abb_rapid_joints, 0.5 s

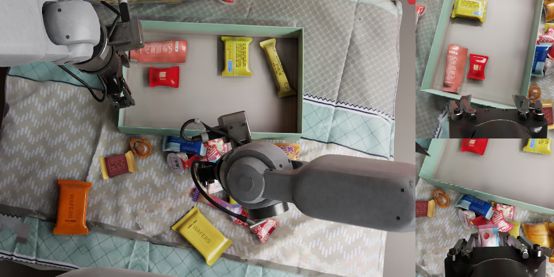R joints -4 55 -78 106 112 -18 47, 322 -6 58, 17 26 -95, 42 -89 -17, 34. L joints -33 -58 114 -89 -75 24 13, 451 165 91, 6 -18 -98, -95 -30 0, 74. Camera 120 -30 1170, 22 3 -97, 14 -99 0
T_ROB_R: MoveAbsJ [-4.3,54.6,-78.0,105.6,112.3,-18.3,46.7], vmax, fine, tool0;
T_ROB_R: g_MoveTo 34.5;
T_ROB_L: MoveAbsJ [-33.2,-58.4,113.7,-88.9,-75.1,24.1,12.8], vmax, fine, tool0;
T_ROB_L: g_MoveTo 74.3;

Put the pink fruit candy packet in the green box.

T_ROB_R: MoveAbsJ [-2.3,58.7,-72.5,102.6,118.2,-20.9,53.5], vmax, fine, tool0;
T_ROB_R: g_MoveTo 31.1;
T_ROB_L: MoveAbsJ [-33.2,-49.9,113.9,-103.1,-91.9,26.2,-8.7], vmax, fine, tool0;
T_ROB_L: g_MoveTo 74.7;
